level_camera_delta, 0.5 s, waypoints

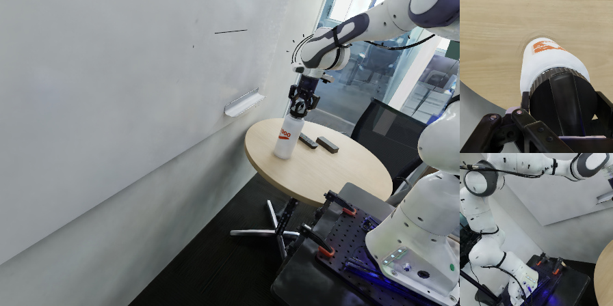R 400 448 1077, 2 100 -1, 64 -2 -77, 68. Camera 685, 11 56 82, 98 -19 0

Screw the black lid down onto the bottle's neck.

R500512498501607501460
